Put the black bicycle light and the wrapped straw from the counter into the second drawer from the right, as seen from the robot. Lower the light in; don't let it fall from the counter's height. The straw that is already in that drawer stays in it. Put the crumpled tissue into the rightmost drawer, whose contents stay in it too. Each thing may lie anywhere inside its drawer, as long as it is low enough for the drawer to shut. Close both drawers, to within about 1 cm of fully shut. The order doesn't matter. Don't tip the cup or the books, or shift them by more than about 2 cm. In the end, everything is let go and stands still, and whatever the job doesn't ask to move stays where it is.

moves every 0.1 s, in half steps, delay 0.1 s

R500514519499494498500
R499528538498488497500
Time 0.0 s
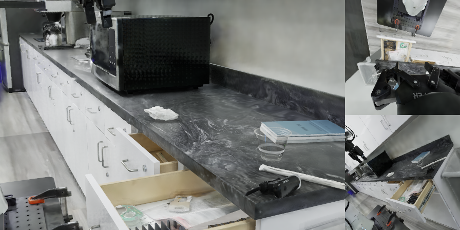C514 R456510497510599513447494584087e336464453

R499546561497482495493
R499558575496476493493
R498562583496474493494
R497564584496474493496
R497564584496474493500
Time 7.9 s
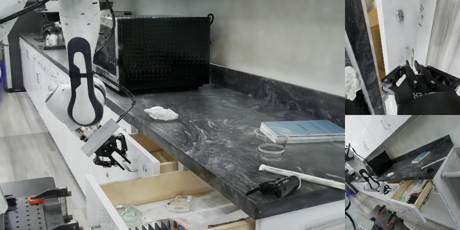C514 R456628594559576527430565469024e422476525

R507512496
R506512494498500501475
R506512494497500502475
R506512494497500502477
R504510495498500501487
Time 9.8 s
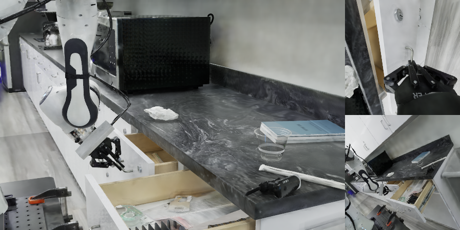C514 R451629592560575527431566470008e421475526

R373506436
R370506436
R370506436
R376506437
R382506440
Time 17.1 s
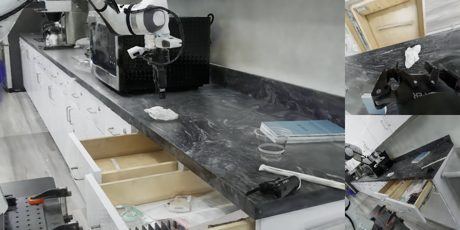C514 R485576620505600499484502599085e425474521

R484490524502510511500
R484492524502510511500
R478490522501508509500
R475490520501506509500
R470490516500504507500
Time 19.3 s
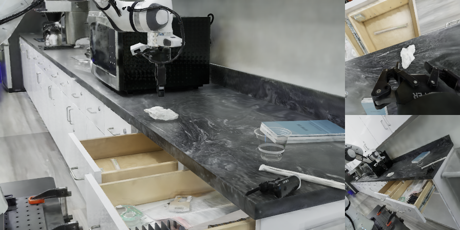C514 R485575624499600499490501600085e426478524

R498502497
hold
hold
hold
hold
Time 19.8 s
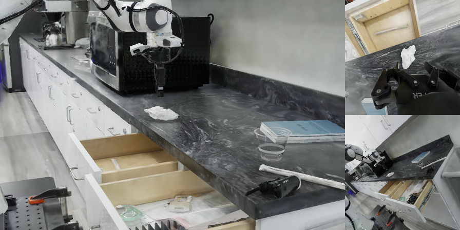C514 R484575624499600499490501599085e426477524

hold
R499510498502492499500
R496520493502484499500
R495542491502480499500
R497554490502482499500
R500548493502486499500
R504548500502490499500
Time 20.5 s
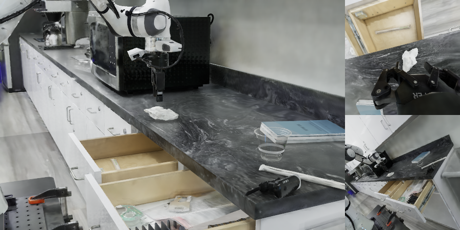C514 R482581622498600498482501598085e426477523

R509544504503494498500
R512544509502496496500
R513542511
R513538511
R514534512
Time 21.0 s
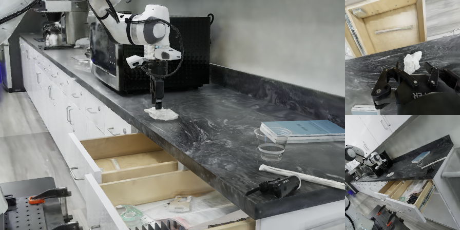C514 R481586621498600499481501598085e426478524

R516532511
R516530511
R517530513502496496500
R515532514502496496500
R515526514502496496500
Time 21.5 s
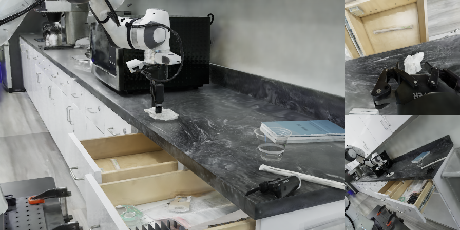C514 R481589621497600499481501598085e427479524

R514522512501496495500
R514518512501496495460
R516514511501496495460
R516514511501496495460
R516514511501496495460
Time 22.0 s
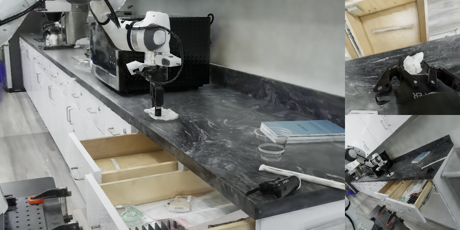C514 R481590621497600499481500598068e427480524

R513514511500496496460
R510512508501498497460
R508510509499498498460
R507510508500500500460
R504508507
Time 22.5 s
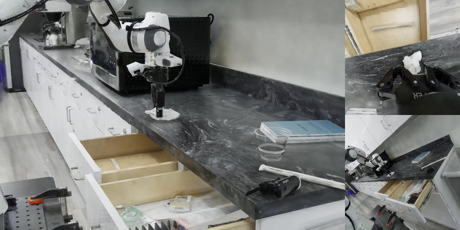C514 R483591622500600500479500598055e428480525

R502508503
R501508502
R501508502
R501508502
R499508503
R498508501
R498508501
R498508501
R498508501
R498508501
R498508501
R498482501
R498456501
R500432496
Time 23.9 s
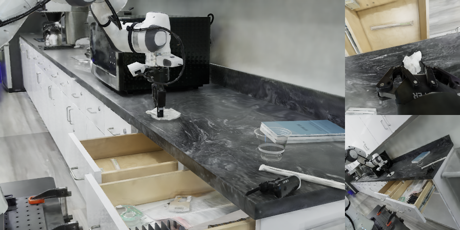C514 R483591623500600500480500598055e428480525

R497410488
R498408457
R499414428
R494434424
R492454405497500507490
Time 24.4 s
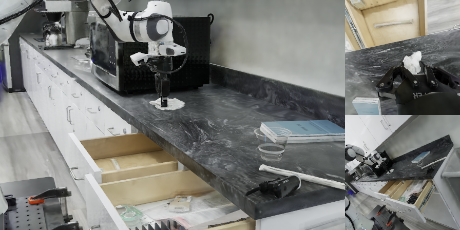C514 R488581621503600501479500598055e427477522

R488468395498500508490
R488476386500502507490
R484476404501502506490
R486476403
R485476402
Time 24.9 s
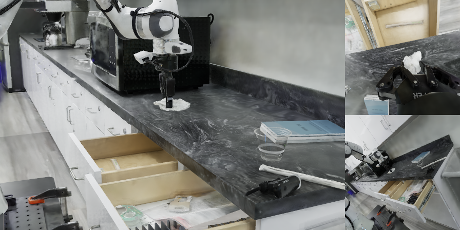C514 R492579604501600498479502598055e425470514

R490476394
R488476409
R488476407
R489476404
R491476396
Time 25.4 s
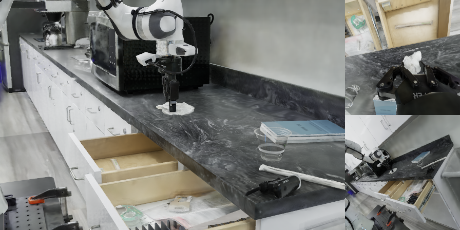C514 R495579589501600498478502598055e423464507

R490476413
R490476410
R489476408
R491476400
R489476416
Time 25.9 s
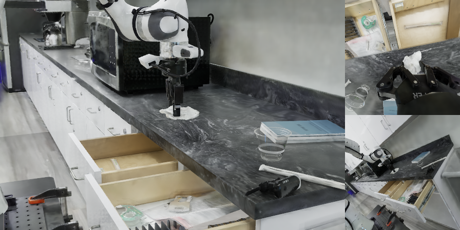C514 R498579576500600498478502598055e421460501

R490476413
R489476411
R491478403
R489478420
R483478417
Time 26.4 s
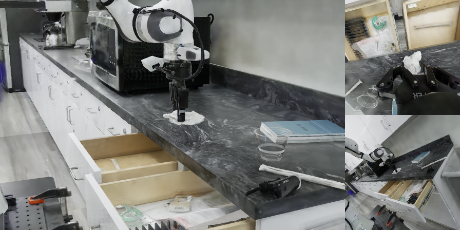C514 R501579558500600497478502598055e417456495

R476478414
R473478404
R473476420
R465476418
R455476417
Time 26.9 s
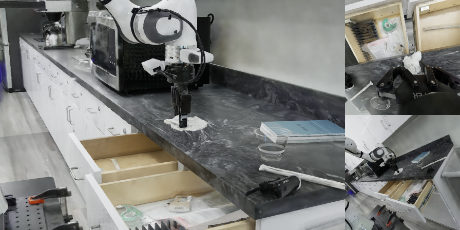C514 R501579544499600497478502598055e413453491

R446478411
R450478425
R444480426504502500490
R437484426506502499490
R430488418506504499490
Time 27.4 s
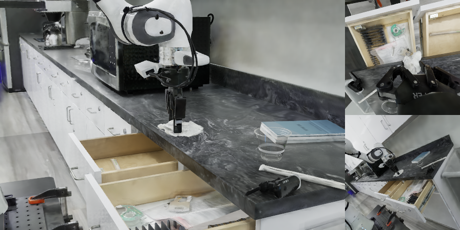C514 R496579530499600497478503597055e406450486

R440488436506504499490
R442504439506504499490
R444522445506502499490
R454522458506502499490
R463540469
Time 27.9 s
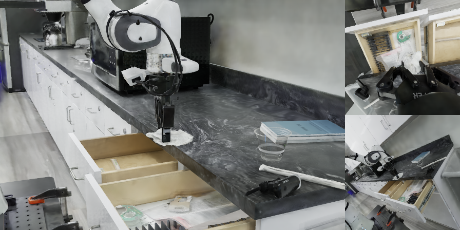C514 R489583519499600498478502597055e402448483

R473554482504504500490
R479562489504504500490
R487578494
R492588495
R497590495
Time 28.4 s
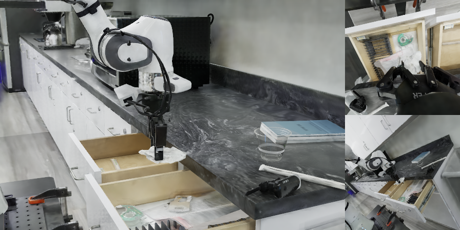C514 R485595517499600499478501597055e407450485

R500594496
R500594496
R502586496
R503564498
R505550501499506498490
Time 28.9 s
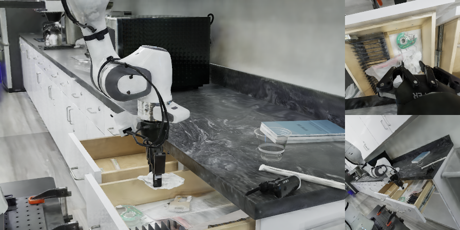C514 R484613516498600500477500597055e420456488

R508540502499506498490
R507532503499506498490
R507528503499506498490
R507522503499506498490
R507518503499506498490
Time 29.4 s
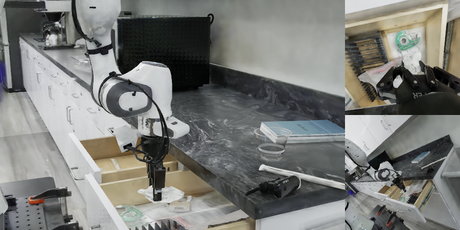C514 R484620516499600500477500597055e427461490

R505514501499506498490
R505514501499506498490
R505512501499506498490
R505510501499506498490
R505504501500506500490
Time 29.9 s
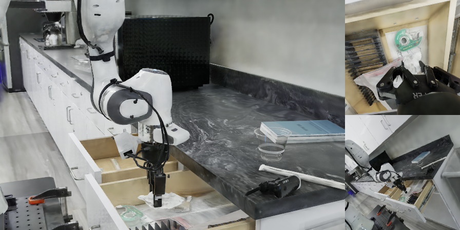C514 R484624516499600500477500597055e430463492

R505498501500506500490
R505494501501506497490
R504492500501506497490
R502492499499506498490
R501492497500506500490
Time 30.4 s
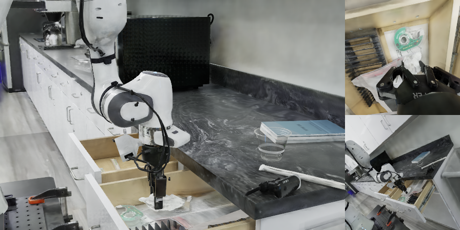C514 R485626516499600500477500597055e432465492

R502492499
R500492500
R500492500
R499492498
R499492498
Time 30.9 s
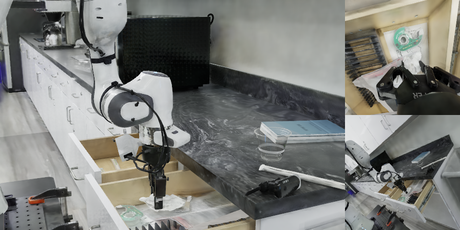C514 R485626516499600500479500598055e432465492

R499492498
R497494499
R496496498
R493498497
R493498497
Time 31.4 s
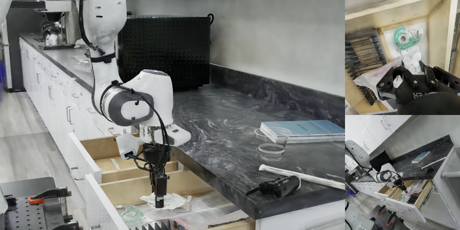C514 R486625517500600500480500598055e431464492

R493498497
R495498499
R496500500
hold
hold
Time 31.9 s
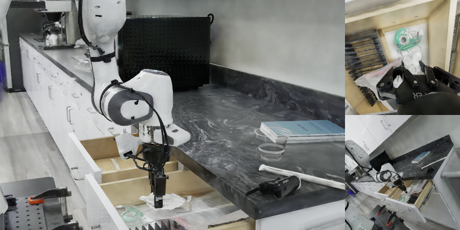C514 R485625516499600500480500598054e431464492

hold
hold
hold
R503500501500500500524
R503500501500500500524
R503500501500500500524
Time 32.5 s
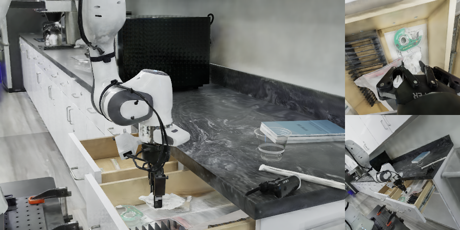C514 R485625516499600500480500598057e431464492

R503500501500500500519
R503500501500500500509
hold
hold
hold
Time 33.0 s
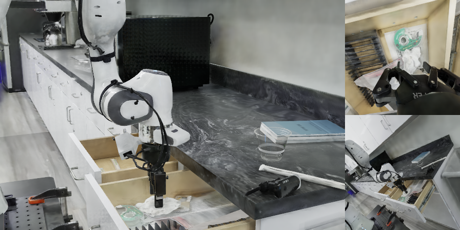C514 R485625516499600500480500598079e430463492

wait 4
R500476500
R500452500
R497430499
R492418498
R477398488501496502500
R460386480502492503500
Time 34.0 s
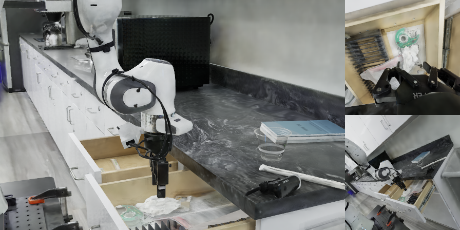C514 R486616516499600499479501598079e424459489

R444390457503492505493
R434398437503492505493
R429430421502492503482
R430458414504492502488
R434478414504494502490
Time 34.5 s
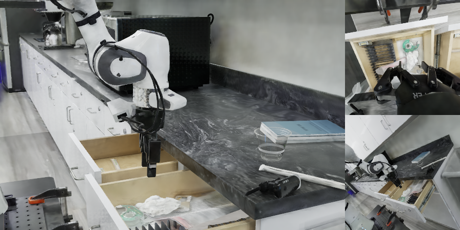C514 R479600507495600498474501597065e407450483

R450490437504496502500
R455494436504496502488
R456496435505496501488
R453496426505494501487
R461496439505496501495
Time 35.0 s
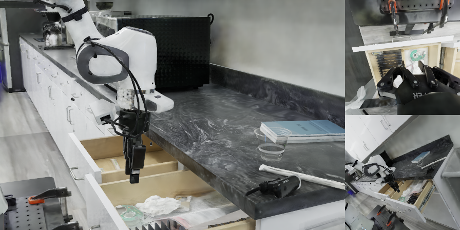C514 R470598493492600498470500595049e397447479

R462494437504496500488
R460494433504496500488
R456494424503494501489
R463494434
R463494431502494499488
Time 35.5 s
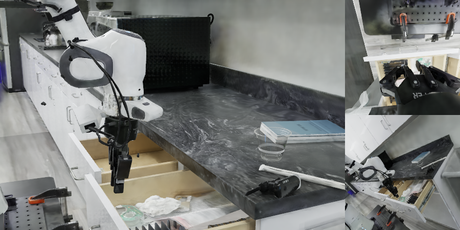C514 R463598479489599499468498595035e392446475

R462496429502494499488
R459500420502492499488
R467498438502494499500
R471516445502494499490
R475534450500492500490
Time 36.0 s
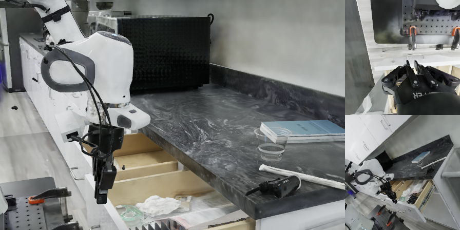C514 R456599466487599499465497594022e388446473

R485562463501490502482
R496588474501490502491
R505586485500492500492
R525582499500494496500
R546572507501496490500
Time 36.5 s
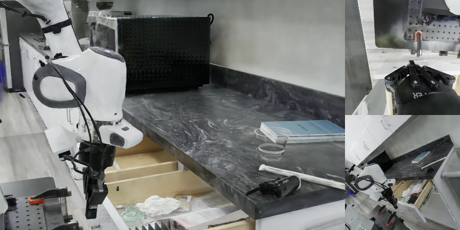C514 R452607462486599499461495592002e396447472

R568550515501498483500
R580536524502498480490
R592524533502500476497
R600516538502500473497
R591514534501500474500
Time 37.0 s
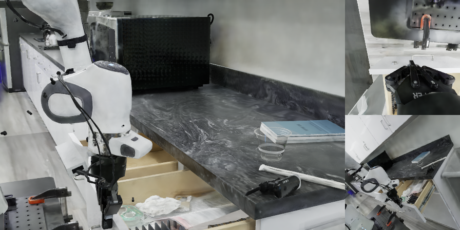C514 R461614465494600500460498591000e409451472

R606510537501500471500
R613508537500500469500
R619508538501500467500
R596508528501500474500
R599508529501502474500
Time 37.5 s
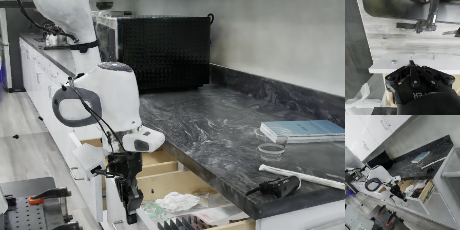C514 R475614472509600501459503591000e416453473

R603508531501502471500
R614508534502504468500
R596506528501504474500
R602506530502506473500
R607506534501506471500
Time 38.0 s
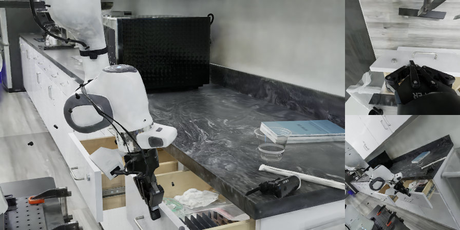C514 R489614477522598502458508590000e424457474

R614506539502506468500
R597506533502506473500
R601506535501506471500
R604506538503506470500
R612506542504506467500
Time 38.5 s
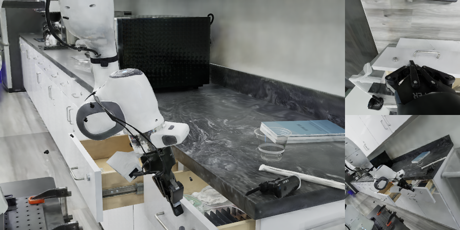C514 R501614482534594503459512590000e430462474

R616506545503506470500
R615506543502506473500
R593506535501506478500
R587504532500506484500
R580504529499506487500
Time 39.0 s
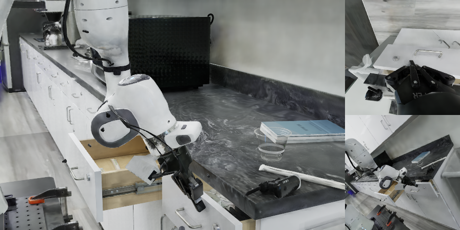C514 R515615488544590504461515591000e438468476

R577504526500506488500
R568504524499504491500
R558506519499504494500
R541510510498506497500
R536512509498504497500
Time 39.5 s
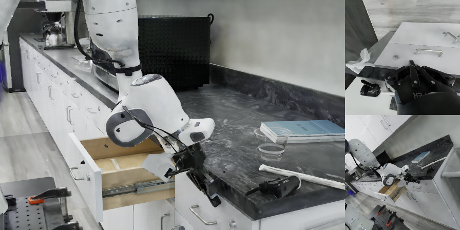C514 R523614492547588505462516591000e440470479

R541510510500504496500
R548510513499504494500
R551508516499504494500
R551506516499504494500
R550504517499502491500
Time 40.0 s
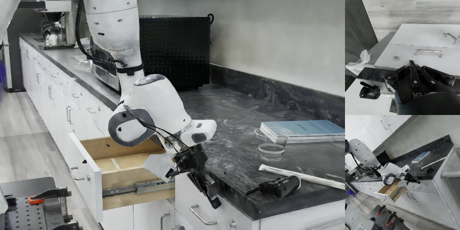C514 R523615492545589504462515591000e440470480

R550502517499502491500
R550502517499502491500
R550502517499502491500
R550502517499502491500
R550502517500502488500
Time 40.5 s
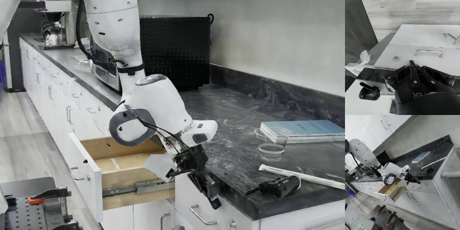C514 R523615492545589504463515591000e440470480

R550502517500502488500
R531494509500502488500
R512486500500502488500
R487472489500502488514
R463458478498502489505
R458458476500502493500
R452438475503512501500
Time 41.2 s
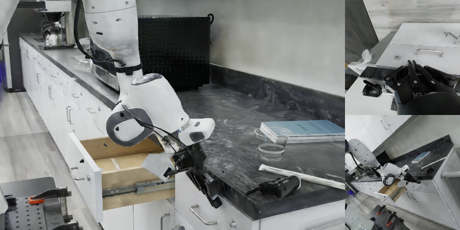C514 R522613490547588503463516592008e438468480

R453418477504522507500
R463402480507530512506
R467396485506532513506
R475412497506526510505
R476426503507522508500
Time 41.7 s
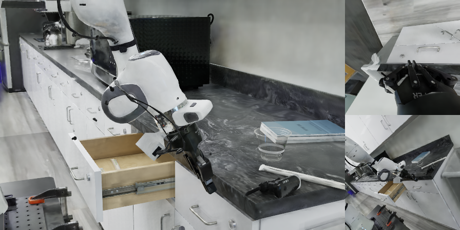C514 R519600486543590499474513596011e426459482

R478442502505520509500
R484446493505524509500
R490444492506528510500
R509430495507534512508
R528418497509540515508
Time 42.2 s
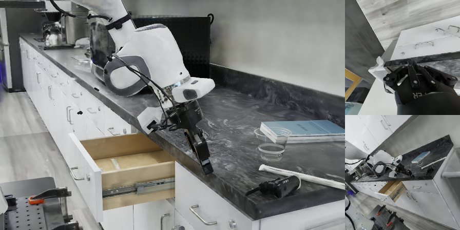C514 R516588485535594497488507599012e412453489

R558420500509544515510
R580428501509546515500
R574448500503534510500
R588468499500532507500
R599486499498534508500
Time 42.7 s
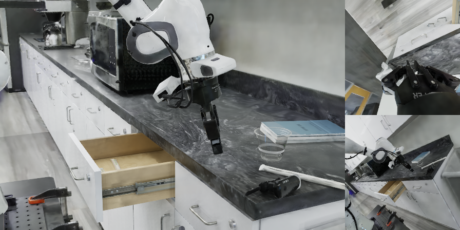C514 R524576486523597498511499599023e411453492

R603496501499534510500
R617504504497534511508
R623510507497534511508
R624512512499532510507
R627514513499532510500
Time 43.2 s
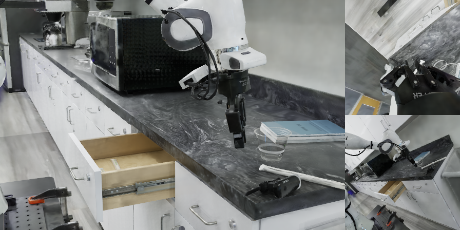C514 R537574486514599498529498596031e420459499

R629516516500534512500
R627516517502532511500
R618518518501528509507
R606520518500524507507
R591520520500520507506
